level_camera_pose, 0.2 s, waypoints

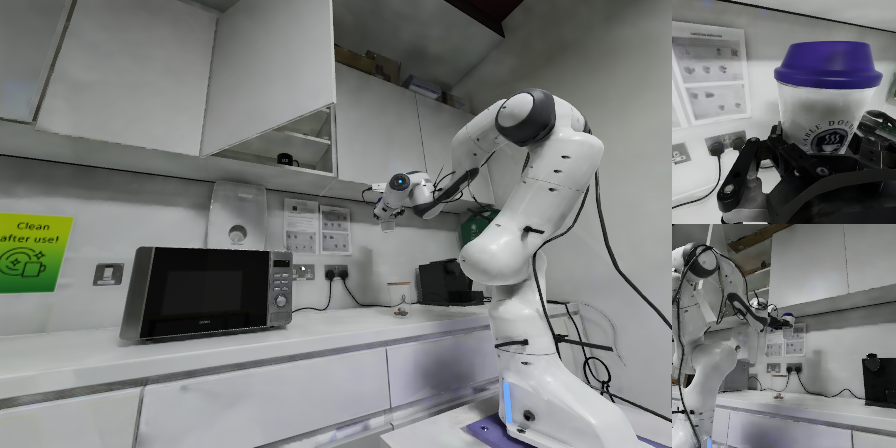R 256 -309 1086, 6 10 99, 100 -2 -6, 77. Camera 134, 1 -25 97, 100 3 0
R564423522506510599600498494077

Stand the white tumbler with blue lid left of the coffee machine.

R577442528506511599600500494037
